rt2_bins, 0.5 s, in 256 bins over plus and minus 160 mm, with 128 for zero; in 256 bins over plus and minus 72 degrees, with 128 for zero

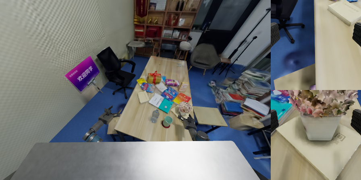R 494 -520 119, 87 -26 -42, -28 -96 0, 92. L 509 176 211, 83 -32 -46, -36 -93 0, 92. Base. Camera 51 0 947, 69 -1 -72, -1 -100 0

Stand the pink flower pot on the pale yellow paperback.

0 111 130 144 128 128 128 1 128 128 128 128 128 128 0 128 128 128
